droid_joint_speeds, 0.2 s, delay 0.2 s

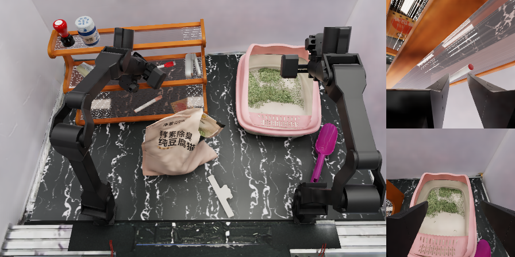R joints -1 69 74 -44 0 0, 353 -313 291, 78 -2 -62, -2 -100 0, 86. L joints -12 101 82 -29 12 -155, 464 172 171, 59 -33 -73, 61 78 15, 27. Camera -270 -11 951, 53 4 -85, 0 -100 -4

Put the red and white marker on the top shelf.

[0.00, 0.00, 0.00, 0.00, 0.00, 0.00, 0.00, 0.00, -0.01, 0.01, -0.01, 0.00, 0.00, 0.76]
